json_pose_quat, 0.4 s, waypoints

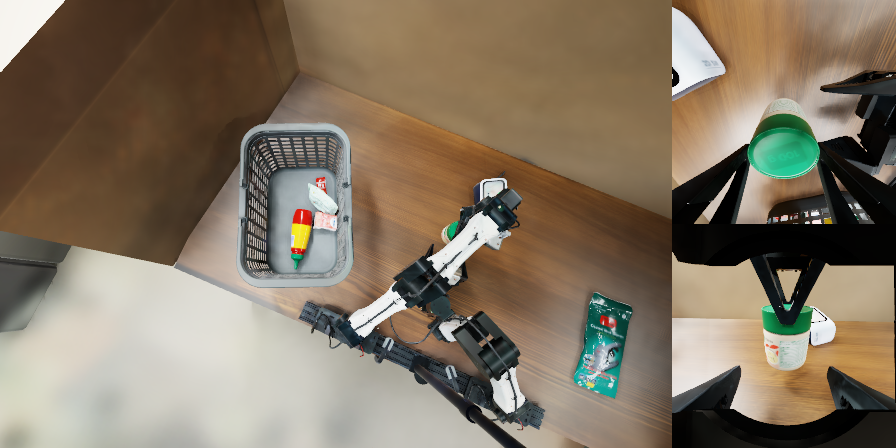R 344 54 67, 100 8 -4, 8 -100 0, 98. L 409 56 126, 0 1 -100, -100 -3 0, 67. Camera 92 328 1199, 17 7 -98, 41 -91 0
{"right": {"position": [0.344, 0.054, 0.067], "rotation": [0.030, -0.721, -0.030, -0.691], "gripper": 0.098}, "left": {"position": [0.409, 0.056, 0.126], "rotation": [0.003, -0.718, 0.696, 0.003], "gripper": 0.067}}

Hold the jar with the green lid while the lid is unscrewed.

{"right": {"position": [0.402, 0.057, 0.062], "rotation": [0.028, -0.711, -0.038, -0.701]}, "left": {"position": [0.409, 0.055, 0.126], "rotation": [0.002, -0.718, 0.696, 0.003], "gripper": 0.026}}
